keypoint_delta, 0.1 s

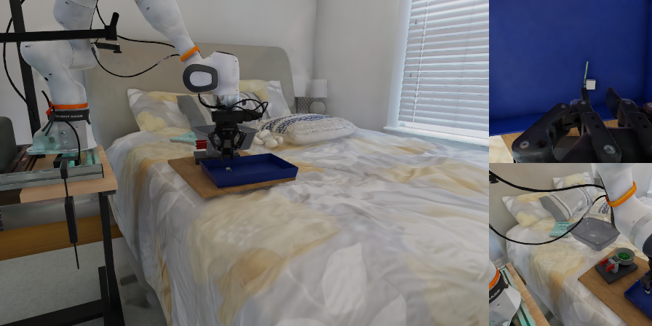R -60 264 1088, 0 100 5, -98 1 -21, 29. Camera 344, 0 25 97, 100 0 0

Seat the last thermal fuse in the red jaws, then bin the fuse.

R501503500496500500505500501
